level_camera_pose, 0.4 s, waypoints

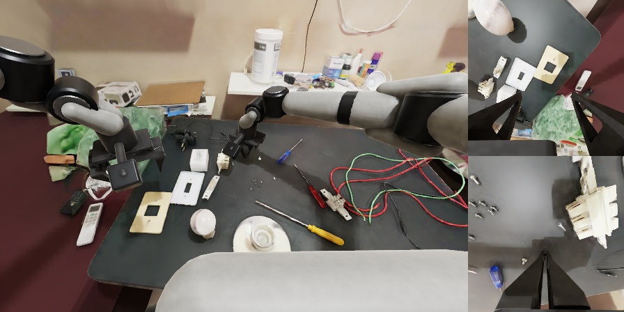R 43 464 464, 0 100 0, -84 1 55, 4. L -215 332 270, -1 100 0, -90 -1 -43, 88. Base. Camera 487, 0 71 70, 100 0 0
R511616366500600500416501555004 L446583318499600500410499457088 B500500500

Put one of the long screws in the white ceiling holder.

R511598356500600500417500556000 L446583317499600500409499458089
